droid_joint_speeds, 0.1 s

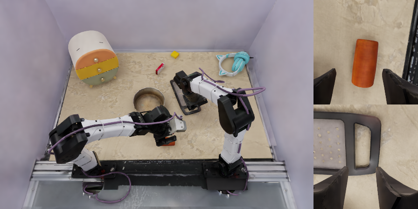R joints 29 110 79 -62 26 102, 324 -172 63, 17 -41 -90, -95 -31 -3, 38. L joints -62 88 52 -16 14 16, 144 -35 91, 6 -64 -77, -99 -12 2, 64. Camera -161 18 974, 47 0 -88, 0 -100 0

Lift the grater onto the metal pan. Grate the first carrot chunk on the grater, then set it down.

[-0.02, 0.03, 0.03, -0.01, 0.01, -0.01, 0.57, 0.01, -0.01, 0.01, -0.01, 0.00, 0.00, 0.28]
